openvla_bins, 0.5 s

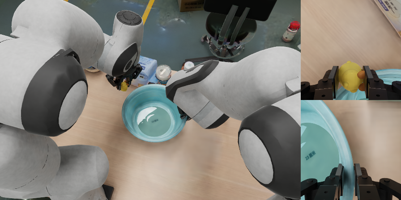R 132 60 983, -29 37 88, 93 34 16, 12. L -100 -59 989, -14 49 86, 87 -36 34, 28. Camera 968, 0 -51 -86

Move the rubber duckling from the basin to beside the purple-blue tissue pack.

128 128 128 128 128 128 0 81 120 153 129 139 148 0
